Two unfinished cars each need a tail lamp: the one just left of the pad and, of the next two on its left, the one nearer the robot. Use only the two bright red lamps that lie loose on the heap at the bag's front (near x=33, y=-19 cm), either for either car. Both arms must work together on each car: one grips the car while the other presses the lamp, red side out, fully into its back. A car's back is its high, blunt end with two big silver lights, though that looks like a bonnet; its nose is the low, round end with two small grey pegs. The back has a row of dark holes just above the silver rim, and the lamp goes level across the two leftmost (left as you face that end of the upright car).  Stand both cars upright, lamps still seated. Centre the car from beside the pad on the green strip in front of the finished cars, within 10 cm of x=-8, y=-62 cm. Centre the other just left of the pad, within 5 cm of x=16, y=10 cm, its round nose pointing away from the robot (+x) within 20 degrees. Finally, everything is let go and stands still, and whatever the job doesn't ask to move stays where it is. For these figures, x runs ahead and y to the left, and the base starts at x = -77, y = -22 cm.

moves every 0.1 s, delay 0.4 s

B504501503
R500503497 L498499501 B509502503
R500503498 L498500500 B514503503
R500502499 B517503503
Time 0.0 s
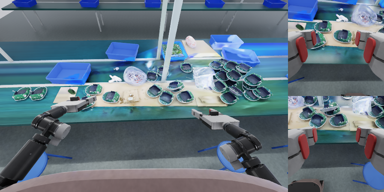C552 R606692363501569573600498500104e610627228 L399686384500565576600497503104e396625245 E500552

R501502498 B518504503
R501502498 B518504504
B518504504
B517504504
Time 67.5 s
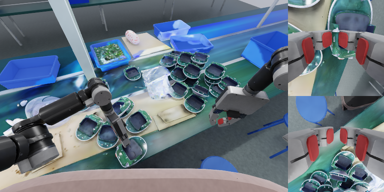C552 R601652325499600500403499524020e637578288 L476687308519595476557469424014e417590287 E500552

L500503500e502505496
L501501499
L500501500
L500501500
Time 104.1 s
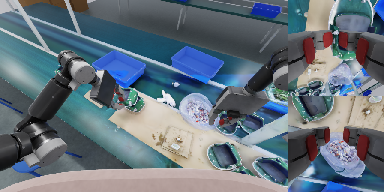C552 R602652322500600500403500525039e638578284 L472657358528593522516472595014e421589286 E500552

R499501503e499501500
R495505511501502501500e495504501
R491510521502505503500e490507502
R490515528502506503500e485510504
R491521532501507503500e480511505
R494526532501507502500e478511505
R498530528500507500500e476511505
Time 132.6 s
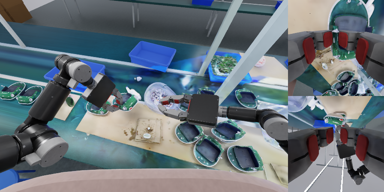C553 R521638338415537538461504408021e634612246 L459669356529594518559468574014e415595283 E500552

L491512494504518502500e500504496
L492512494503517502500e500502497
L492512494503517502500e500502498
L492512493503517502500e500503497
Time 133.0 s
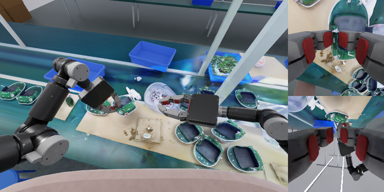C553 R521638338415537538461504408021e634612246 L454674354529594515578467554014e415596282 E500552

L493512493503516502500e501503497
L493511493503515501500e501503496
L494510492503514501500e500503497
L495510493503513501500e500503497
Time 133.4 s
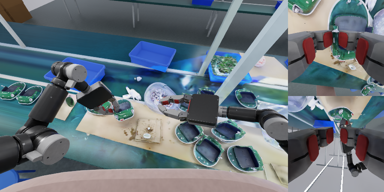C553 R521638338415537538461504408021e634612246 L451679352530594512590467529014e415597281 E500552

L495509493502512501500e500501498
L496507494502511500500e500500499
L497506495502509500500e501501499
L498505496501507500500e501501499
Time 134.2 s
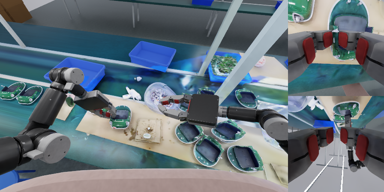C553 R521638338415537538461504408021e634612246 L447687347532594507595469493014e415599279 E500552

hold
hold
hold
hold
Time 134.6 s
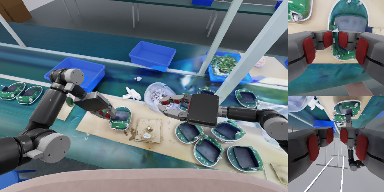C553 R521638338415537538461504408021e634612246 L447687346532594507595468491014e415599279 E500552

hold
L500501500500501501500
L500503500
L501506501501502500500
L501509503502503500500
L500510502e491507498
L500509500501501501500e490507498
L500508500
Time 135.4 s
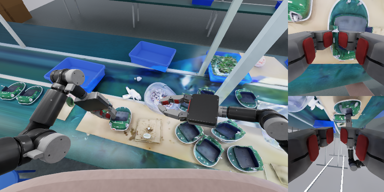C553 R521638338415537538461504408021e634612246 L448688347532594508594469489014e415599279 E500552

L499507499
L499504499
hold
L500501500
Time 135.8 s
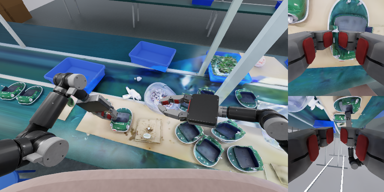C553 R521638338415537538461504408021e634612246 L448693347532594508594469486014e413601278 E500552

L500502500e492501501
Le491502501
L498502499
L499500501500500500514
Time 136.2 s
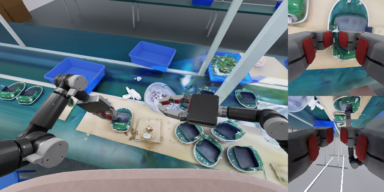C553 R521638338415537538461504408021e634612246 L448693347532594509594469487014e412602278 E500552

L499500501500500500514
L500500500500500500516
L500499500500500500514
L500498500
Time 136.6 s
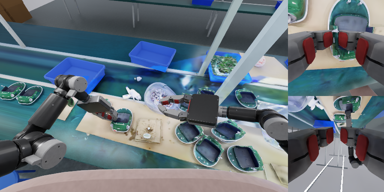C553 R521638338415537538461504408021e634612246 L448694347532594509594469486023e410602278 E500552

L500497500
L500494500e494501501
L500491500e493500502
L499488501
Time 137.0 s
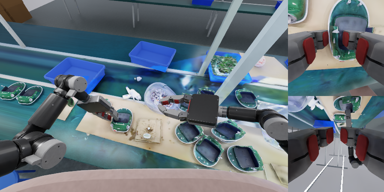C553 R521638338415537538461504408021e634612246 L448693347532594509594469486039e410602278 E500552

L500486501
L500489501
L500489500
L500487500
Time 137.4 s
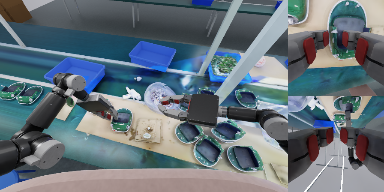C553 R521638338415537538461504408021e634612246 L448690347532594508594469486038e408602279 E500552

L501488501
L500488501
L500486500
L500488501
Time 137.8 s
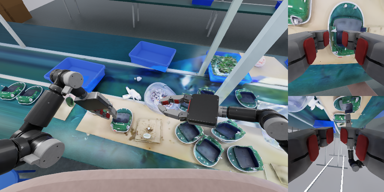C553 R521638338415537538461504408021e634612246 L447685347531595508594470487040e409601280 E500552

L501493501e494499502
L500497500e493500501
hold
hold
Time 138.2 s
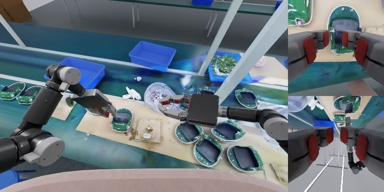C553 R521638338415537538461504408021e634612246 L447680347531595509594470486040e409600281 E500552

hold
hold
hold
hold
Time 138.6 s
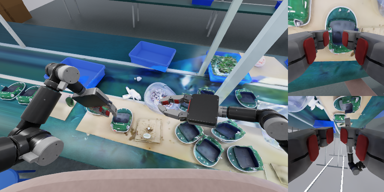C553 R521638338415537538461504408021e634612246 L448679347532594509594469486040e408599281 E500552

hold
hold
hold
hold
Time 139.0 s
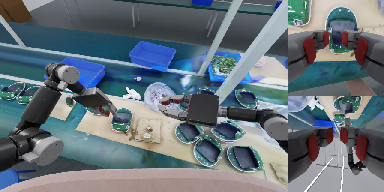C553 R521638338415537538461504408021e634612246 L448679347532594509594469486039e408599281 E500552

hold
hold
hold
hold
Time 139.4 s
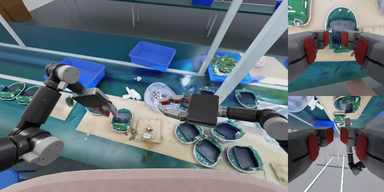C553 R521638338415537538461504408021e634612246 L448679347532594509594469486040e408599281 E500552

hold
hold
hold
hold
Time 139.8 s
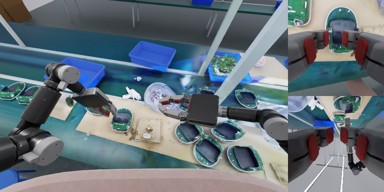C553 R521638338415537538461504408021e634612246 L448679347532594509594469486040e408599281 E500552

hold
hold
hold
hold
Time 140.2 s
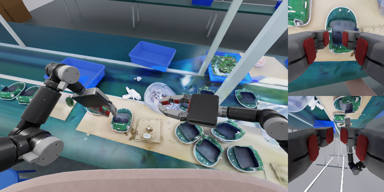C553 R521638338415537538461504408021e634612246 L448679347532594509594469486040e408599281 E500552

hold
hold
hold
hold
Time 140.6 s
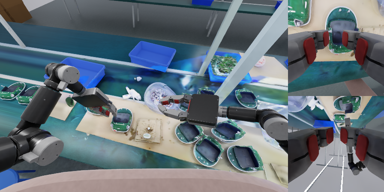C553 R521638338415537538461504408021e634612246 L448679347532594509594469486039e408599281 E500552

hold
hold
hold
hold
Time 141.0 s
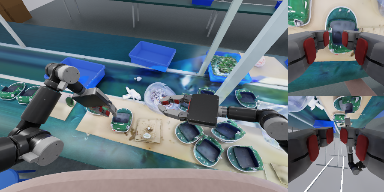C553 R521638338415537538461504408021e634612246 L448679347532594509594469486038e408599281 E500552

hold
hold
hold
hold
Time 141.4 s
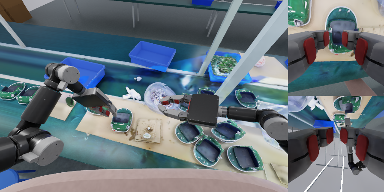C553 R521638338415537538461504408021e634612246 L448679347532594509594469486038e408599281 E500552

hold
hold
hold
hold
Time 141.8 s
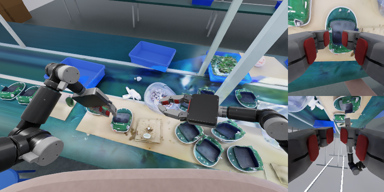C553 R521638338415537538461504408021e634612246 L448679347532594509594469486039e408599281 E500552

hold
hold
hold
hold
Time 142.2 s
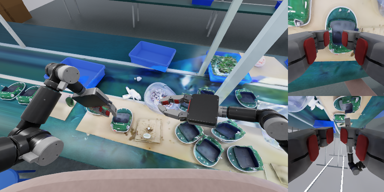C553 R521638338415537538461504408021e634612246 L448679347532594509594469486040e408599281 E500552

hold
hold
hold
hold
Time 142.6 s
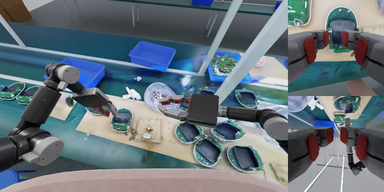C553 R521638338415537538461504408021e634612246 L448679347532594509594469486040e408599281 E500552

hold
hold
hold
hold
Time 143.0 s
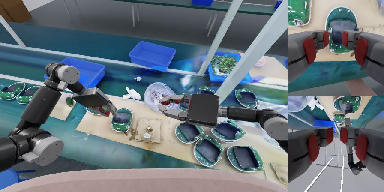C553 R521638338415537538461504408021e634612246 L448679347532594509594469486040e408599281 E500552

hold
hold
hold
hold
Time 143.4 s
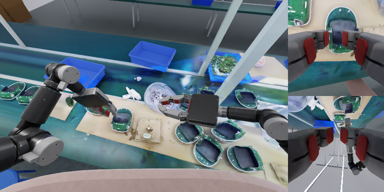C553 R521638338415537538461504408021e634612246 L448679347532594509594469486039e408599281 E500552

done
